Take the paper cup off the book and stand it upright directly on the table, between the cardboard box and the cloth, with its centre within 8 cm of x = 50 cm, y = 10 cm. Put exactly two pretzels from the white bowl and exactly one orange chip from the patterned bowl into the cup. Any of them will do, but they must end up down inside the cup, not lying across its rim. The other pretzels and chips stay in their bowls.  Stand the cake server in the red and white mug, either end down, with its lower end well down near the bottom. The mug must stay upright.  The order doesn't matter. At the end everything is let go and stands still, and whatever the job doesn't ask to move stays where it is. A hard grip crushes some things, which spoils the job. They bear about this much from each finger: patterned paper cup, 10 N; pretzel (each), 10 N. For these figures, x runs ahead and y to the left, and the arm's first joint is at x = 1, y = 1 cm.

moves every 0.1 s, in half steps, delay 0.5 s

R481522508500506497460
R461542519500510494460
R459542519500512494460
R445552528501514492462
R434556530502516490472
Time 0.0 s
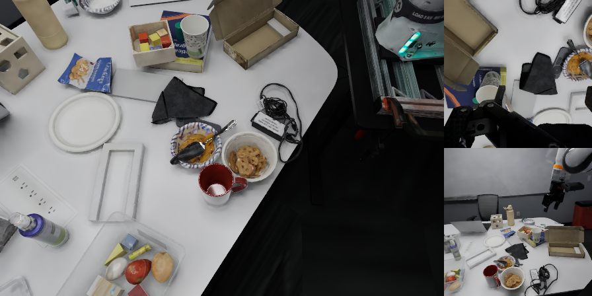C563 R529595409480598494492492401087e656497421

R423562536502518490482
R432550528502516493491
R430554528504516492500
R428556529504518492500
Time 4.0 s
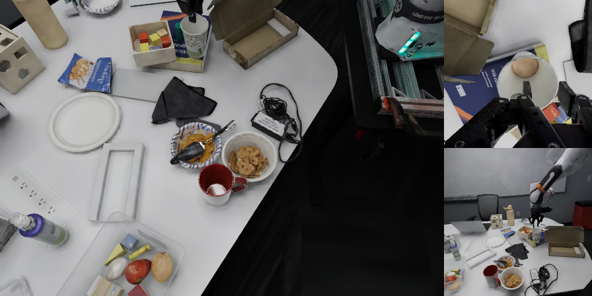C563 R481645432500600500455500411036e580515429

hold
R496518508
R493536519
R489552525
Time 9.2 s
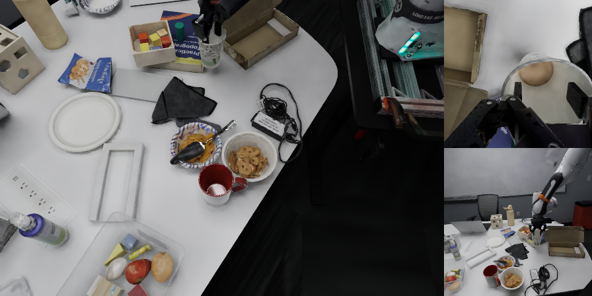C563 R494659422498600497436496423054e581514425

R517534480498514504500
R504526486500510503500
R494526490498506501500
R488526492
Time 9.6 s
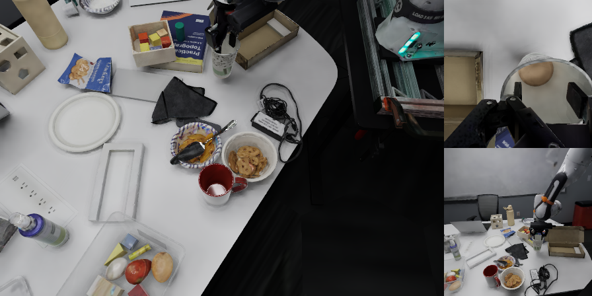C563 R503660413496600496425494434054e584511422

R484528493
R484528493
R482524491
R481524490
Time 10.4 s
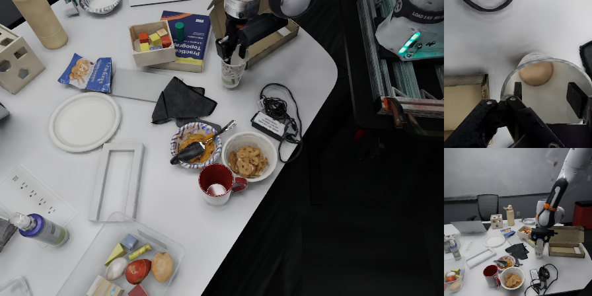C563 R509668410495600495421493439054e582513420

R475510489
R474508491498502501488
R474506491498502501488
R474506491498502501491
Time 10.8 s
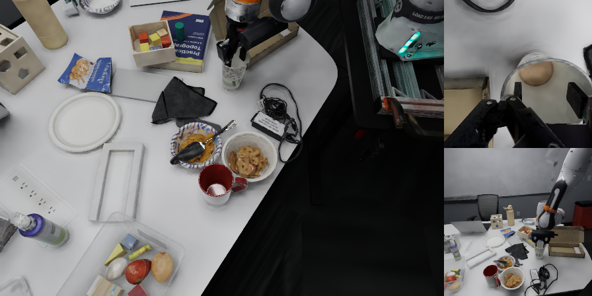C563 R510670410495600496421493439054e581514420

R477506491
R485506492
R493504495
hold
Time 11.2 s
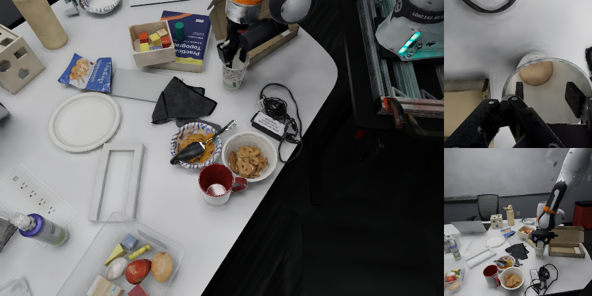C563 R510671410495600496421493439042e580515420

hold
R504498499
R504496499
R504496499
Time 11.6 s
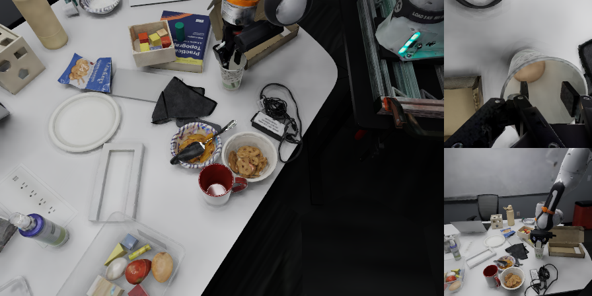C563 R507672409494600495421492439042e579516419

R504496502
R504496502
R504496502
R504496502
R501496502
R501496502
R501496502
R501496502
R501496502
hold
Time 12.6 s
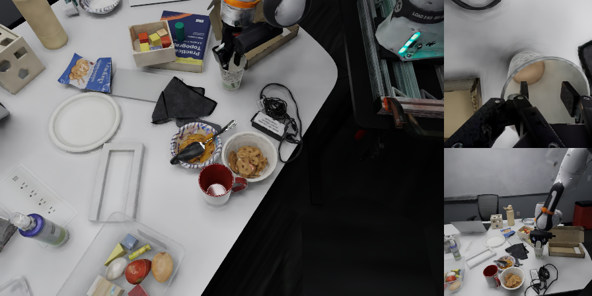C563 R507672409494600495421492440042e578517419

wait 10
R500470500
R500442500
R502412487500504500529
R506394474500510500529
R514420446502520499526
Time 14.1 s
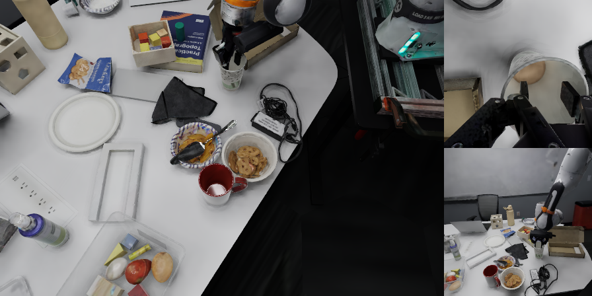C563 R507672409495600495421493440042e579516419

R521456422503526497517
R526492407503530497507
R518510435505522496500
R515520440506524498500
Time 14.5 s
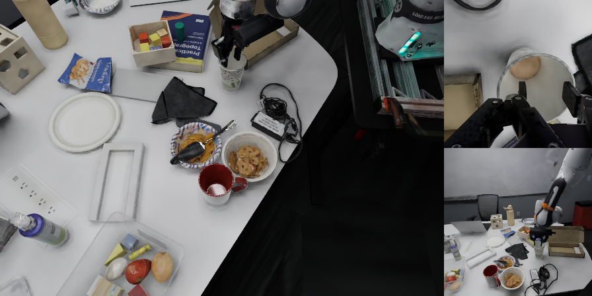C563 R506663408494600495420492441054e584512419

R508522441506526498500
R506524430506530498500
R502524443506522498500
R498526439506522498500
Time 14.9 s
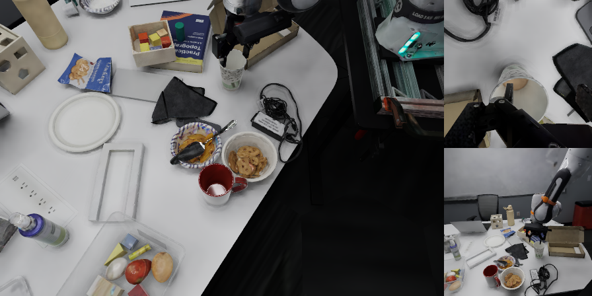C563 R509656397495600494413493451071e590508416

R494528434506526498500
R494530421506530498500
R490528438506522498500
R490530432507522499500
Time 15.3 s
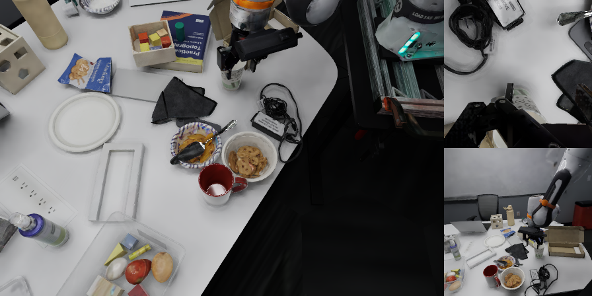C563 R513657387496600495407494463071e591508411

R489532431507524499500
R492534420506528498500
R490532438507520499500
R490540435507516499500
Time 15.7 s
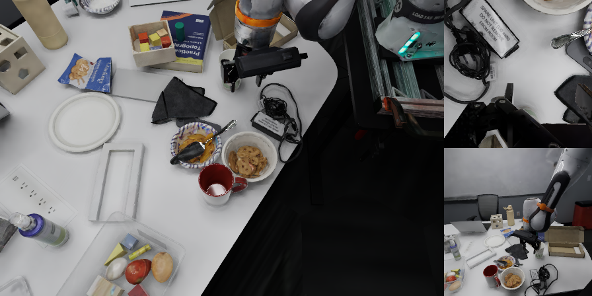C563 R516659374497600496403496476071e591509405

R488548434507514499500
R489554422506514500500
R487546441506510500500
R487552441506506500500
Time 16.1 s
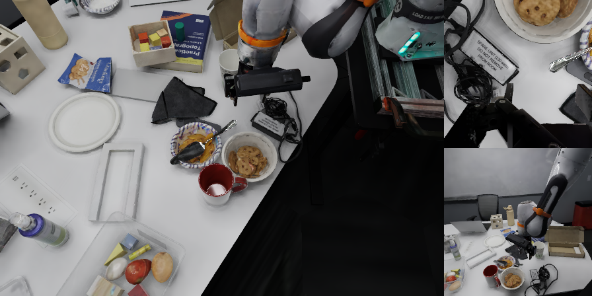C563 R517661365498600497401497487071e591511400

R486552446
R485552448
R487550451
R487546456
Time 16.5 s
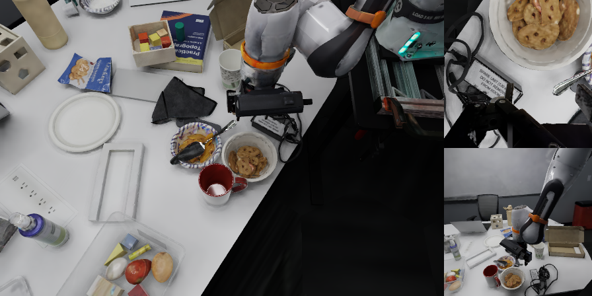C563 R519665355499600498400499494071e589515394

R484536469
R483536477
R483534483
R484536484
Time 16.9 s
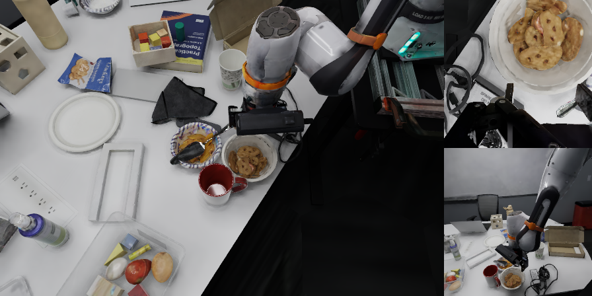C563 R520670347499600499400499495071e587519389

R484538484
R484538482
R484538482
R484536482
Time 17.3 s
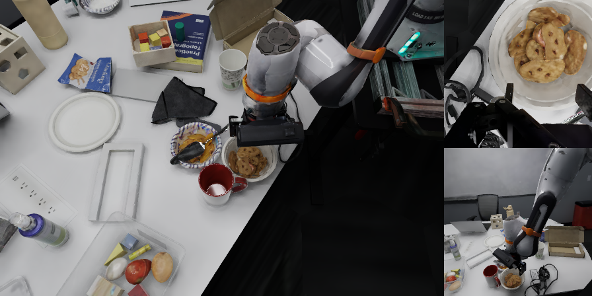C563 R520673344500600499400500495071e586522387

R484530482
R484526484
R483522486
R483520486
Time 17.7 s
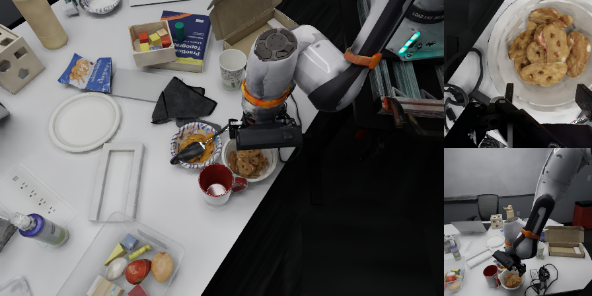C563 R520675344500600500400500495071e585524386

R483518486
R484518487
R485518489
R489514493
